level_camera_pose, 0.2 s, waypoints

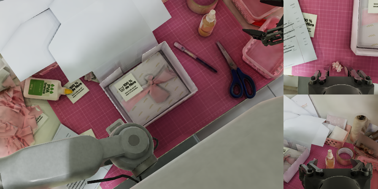R 275 867 383, -67 61 42, 54 0 84, 89. L -14 1053 52, 0 100 0, 78 0 63, 41. Camera 1068, 0 98 21, 100 0 0
R569717346433561542554500584089 L496763263500600500578500563041

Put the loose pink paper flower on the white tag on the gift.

L496764263500600500577500563028
